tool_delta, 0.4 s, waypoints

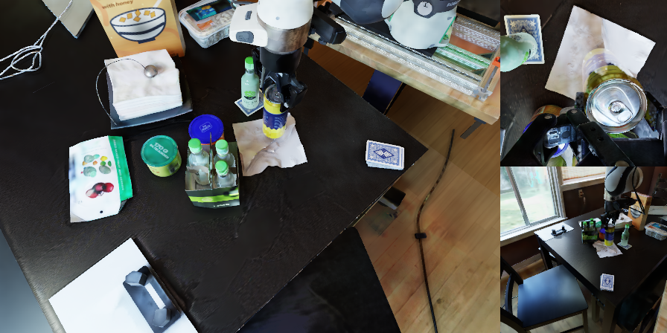R 54 551 453, 0 100 1, 59 1 -81, 58. Camera 731, 0 89 46, 100 0 0

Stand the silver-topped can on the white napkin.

R494501537499499500460
